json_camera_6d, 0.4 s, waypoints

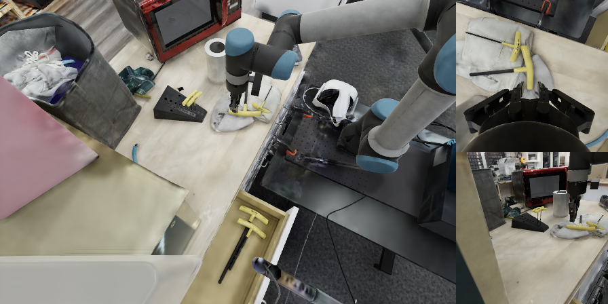R 31 -179 855, 0 40 92, -22 90 -39, 33. Camera 798, 0 -40 -92
{"arm": {"position": [0.031, -0.179, 0.855], "rotation": [0.976, 0.197, -0.089, -0.216, 0.897, -0.386], "gripper": 0.033}}

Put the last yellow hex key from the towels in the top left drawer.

{"arm": {"position": [0.032, -0.175, 0.869], "rotation": [0.977, 0.195, -0.090, -0.214, 0.897, -0.386], "gripper": 0.033}}
